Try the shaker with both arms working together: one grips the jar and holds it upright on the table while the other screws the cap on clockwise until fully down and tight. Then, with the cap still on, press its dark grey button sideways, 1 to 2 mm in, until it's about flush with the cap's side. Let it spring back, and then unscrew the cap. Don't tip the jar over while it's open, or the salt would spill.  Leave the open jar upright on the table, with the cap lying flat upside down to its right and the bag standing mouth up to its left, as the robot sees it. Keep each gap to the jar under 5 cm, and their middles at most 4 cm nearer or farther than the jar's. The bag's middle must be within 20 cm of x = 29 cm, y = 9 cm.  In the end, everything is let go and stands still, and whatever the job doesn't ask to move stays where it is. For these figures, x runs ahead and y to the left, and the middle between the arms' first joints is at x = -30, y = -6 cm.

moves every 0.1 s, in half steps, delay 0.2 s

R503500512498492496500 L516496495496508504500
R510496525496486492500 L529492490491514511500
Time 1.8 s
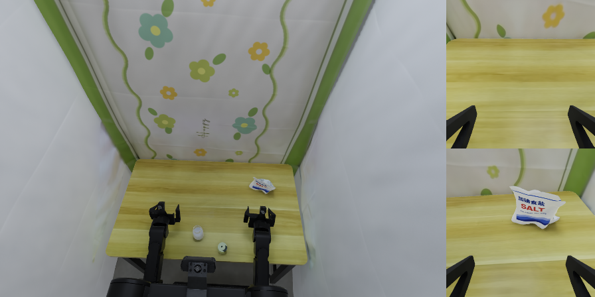C552 R543774374506536593600504492099e546786257 L429777380506539592600499494099e410786265

R523494543493480486495 L547480487489522517500
R527492556491474485495 L555468489491526521500
R532496560489474483494 L557466487491528523500
R530498558489474483500 L559472484489528521500
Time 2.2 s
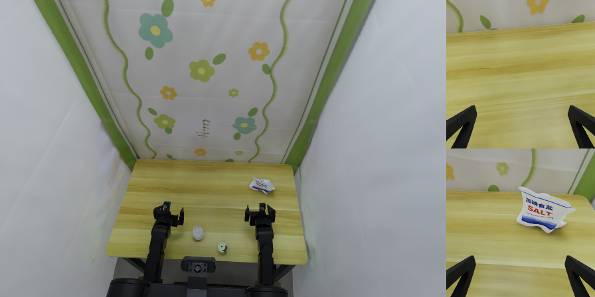C552 R543773378496539592600498505096e553784262 L437778378514549586598504482099e408786268

R524502559487472483494 L557476483489528521495
R528502558487474483500 L557480481489530521495
R530502558487474483495 L557484479487530521500
R529502556487474483500 L555486477487528521500
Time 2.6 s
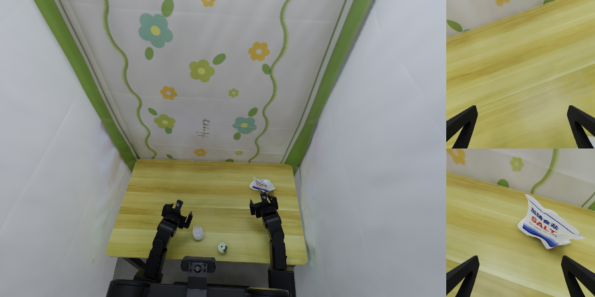C552 R546772388482547587596488526088e568777275 L449775373522560577591516461096e406785276

R531504556487474485494 L557488477489530519500
R536502558487476485500 L557494475487530519500
R538504558487478483495 L550498473487528519500
R536502558487476485500 L551500475487528519500
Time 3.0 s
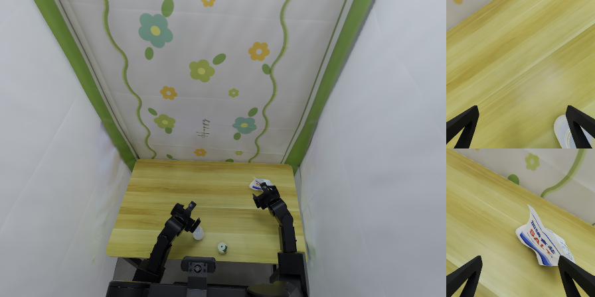C552 R548772398470555578586480547081e579767289 L460774368527572563578522441095e405783286

R535500556485476485495 L550508471485528519494e428438609
R540502558485478483500 L552510473485530519494e386386661
R534500536491490491500 L521520477490534537495
R531506516494504496500 L530522474488530529500
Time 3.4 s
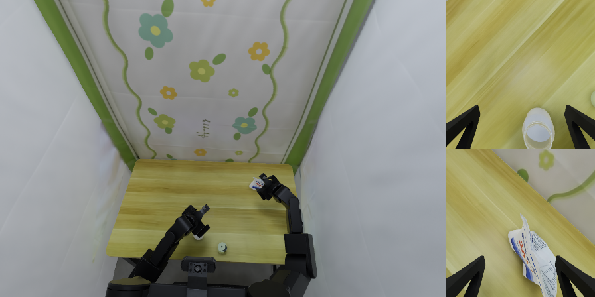C552 R550771408461564566571475566075e585755303 L473774360533582547562519424090e402776301

R520514497496504498500 L550524463485532523500
R516514495 L544528463483528523500e524412601
R514512497 L538526470487528525500e538418592
R514510497 L538526472489530525500
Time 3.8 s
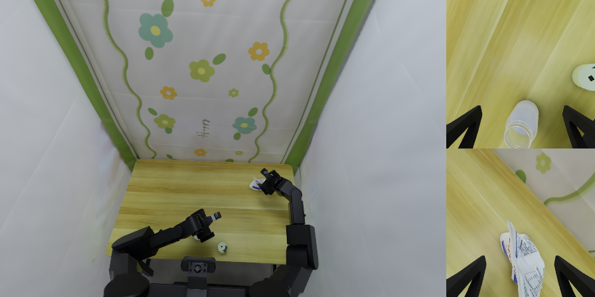C552 R553770413460566564568475569074e586750309 L481778352526591531540519410088e392755328

R512508497 L546530463485528521495
R506504498 L550532459483528519495e571456554
R504504498 L540526470487526519500e569454550
L533522482493522518500
